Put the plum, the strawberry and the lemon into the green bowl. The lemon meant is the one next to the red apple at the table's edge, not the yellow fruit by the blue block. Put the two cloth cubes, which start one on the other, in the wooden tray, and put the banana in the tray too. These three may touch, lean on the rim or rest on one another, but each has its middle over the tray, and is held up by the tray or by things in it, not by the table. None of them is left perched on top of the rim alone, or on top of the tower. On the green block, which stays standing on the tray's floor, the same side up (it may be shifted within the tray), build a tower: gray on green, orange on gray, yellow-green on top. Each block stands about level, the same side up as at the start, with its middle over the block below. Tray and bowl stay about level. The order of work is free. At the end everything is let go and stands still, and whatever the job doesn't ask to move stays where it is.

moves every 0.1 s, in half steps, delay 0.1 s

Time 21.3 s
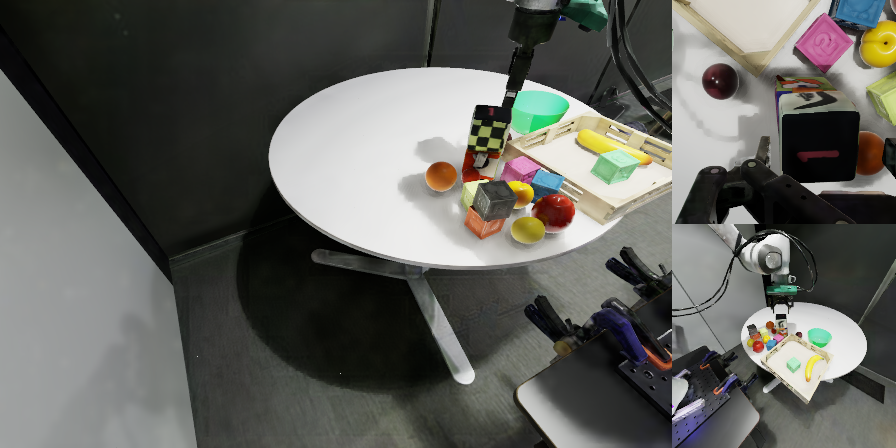C545 R586585418498600500458499409088e625463320

R483494515500494496500
R483494515500494496500
R483494516500494496500
R489496518502496495500
R495498518
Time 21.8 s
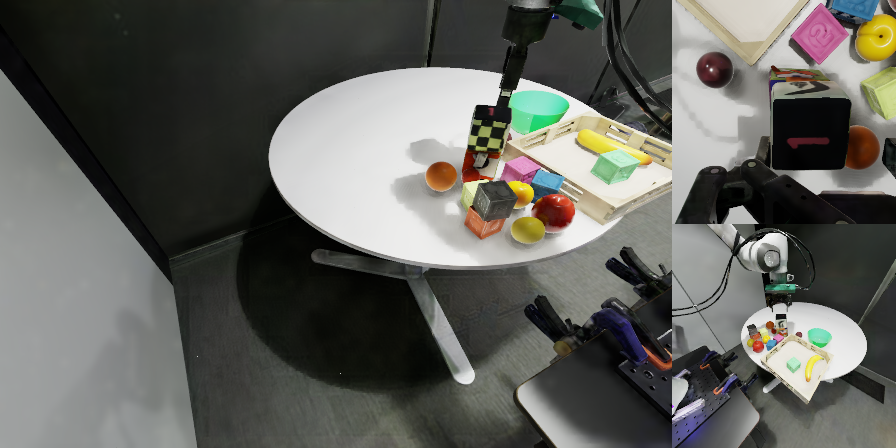C545 R583584418498600499461499408088e624463319

R499500518
R500502520
R502502519
R502502519
R499502518
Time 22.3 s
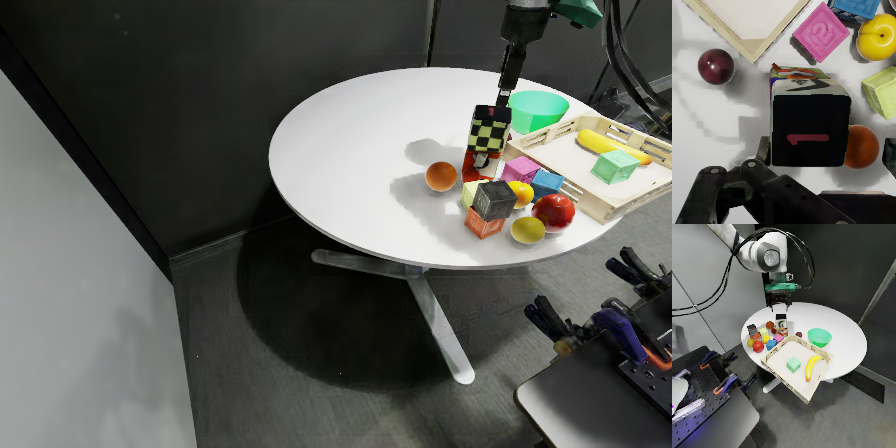C545 R583584418499600500462500407088e624463320

R498504514
R498506510
R498506505
hold
hold
